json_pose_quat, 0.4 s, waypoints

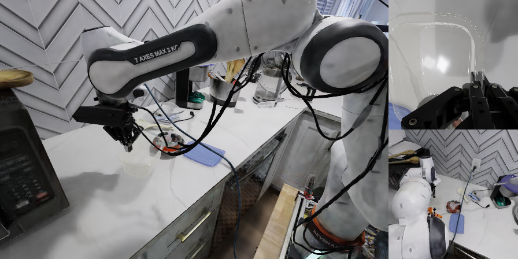R 603 239 105, -10 -4 -99, 93 36 -11, 6. Camera 163 511 504, 47 -69 -55, -80 -60 7
{"arm": {"position": [0.603, 0.239, 0.105], "rotation": [0.031, -0.564, -0.824, 0.044], "gripper": 0.006}}

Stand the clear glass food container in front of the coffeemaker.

{"arm": {"position": [0.586, 0.156, 0.156], "rotation": [0.033, -0.510, -0.858, 0.055], "gripper": 0.000}}
